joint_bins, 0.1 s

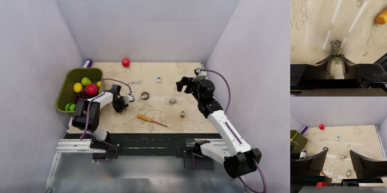R joints 20 62 55 -7 1 12, 353 -168 296, 91 32 -26, 28 -94 -20, 86. L joints -7 89 47 -35 14 50, 263 254 23, 16 -28 -95, -86 -52 1, 29. Camera -163 31 953, 51 4 -86, 9 -100 1

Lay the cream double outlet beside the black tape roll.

128 128 128 128 128 128 255 128 116 128 127 129 128 0
